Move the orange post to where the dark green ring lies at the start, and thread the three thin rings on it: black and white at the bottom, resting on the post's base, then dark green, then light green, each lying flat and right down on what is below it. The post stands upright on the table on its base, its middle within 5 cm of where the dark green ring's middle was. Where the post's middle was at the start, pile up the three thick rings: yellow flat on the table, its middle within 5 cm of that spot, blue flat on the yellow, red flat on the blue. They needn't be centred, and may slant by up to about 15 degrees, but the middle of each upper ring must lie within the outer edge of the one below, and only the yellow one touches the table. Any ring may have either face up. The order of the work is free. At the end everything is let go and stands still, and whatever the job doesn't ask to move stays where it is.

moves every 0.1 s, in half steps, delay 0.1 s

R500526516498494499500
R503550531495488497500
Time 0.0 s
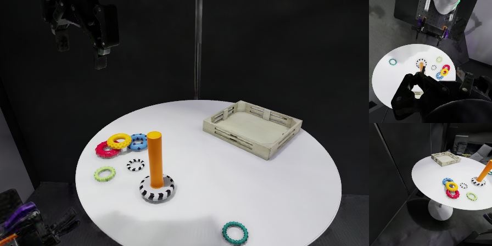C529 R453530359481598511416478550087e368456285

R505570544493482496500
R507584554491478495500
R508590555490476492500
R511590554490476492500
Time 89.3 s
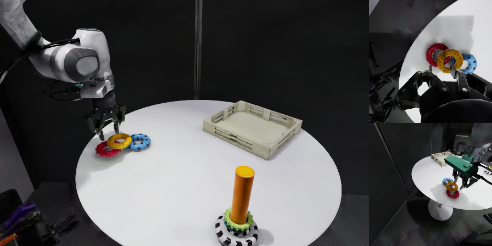C529 R435614433500600500573500568054e396470354

R498496495
R498494495
R497494496
R497494496
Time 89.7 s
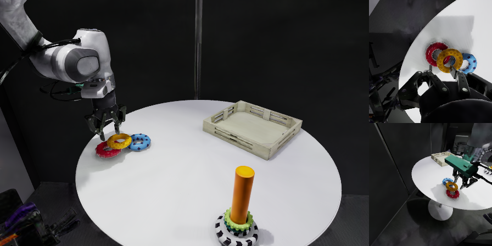C529 R435613433500600500573500568054e397470354

R497494496
R497494496
R497496496
R497496496
R497498494
R497498494
R497500494
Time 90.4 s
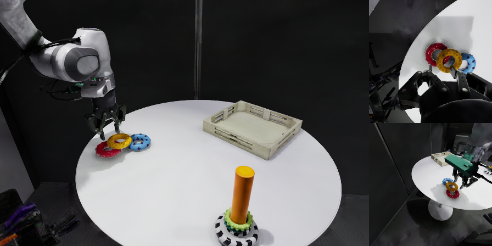C529 R435613433500600501573500568054e397469354

R498500495
R497500496
hold
hold
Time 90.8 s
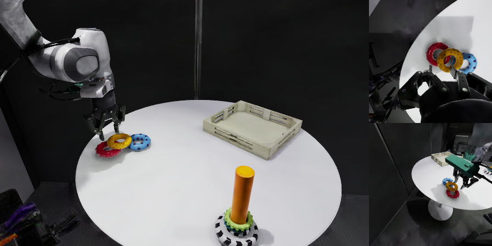C529 R435613432500600500573500568054e397469354

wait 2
R498516508
R496532516
R495552518
R498570520
R505572521
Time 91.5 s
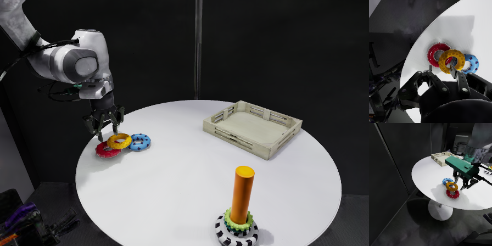C529 R433616432499600500573501569054e397470355

R506568522
R509556525
R509544525
R509536525504502500460
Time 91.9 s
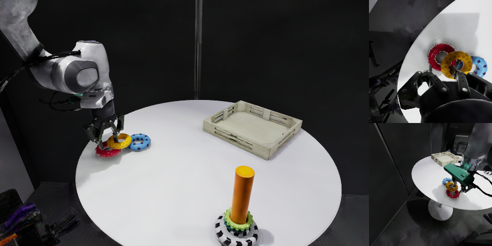C529 R433623431500600499573501569054e397474359

R507532524504502500460
R508530523504502500460
R507528520502502501460
R507526520502502501468
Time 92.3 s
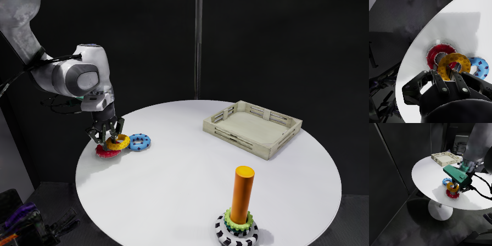C529 R433624432500600499573500569023e398475360

R507524520502502501477
R507484520502502501481
R507444520502502501481
R523436495502502501481
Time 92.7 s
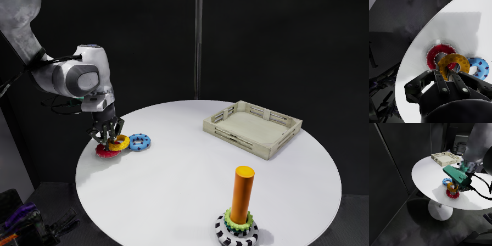C529 R434623433500600500573500569019e398474359

R540438465
R547450444
R552476423
R551494416
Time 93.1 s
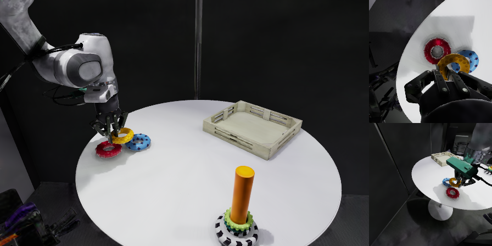C529 R440615428501600500573499568019e398470354

R553506413
R541508438
R544508442
R545508443505500498490
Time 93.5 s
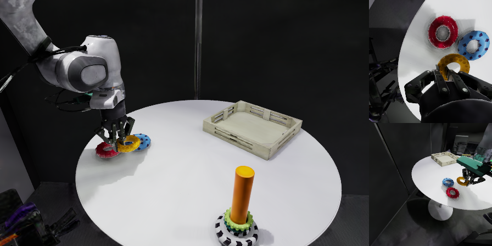C529 R447616416500600498573502568019e400468350

R552508435
R543504446
R547504444
R550504443
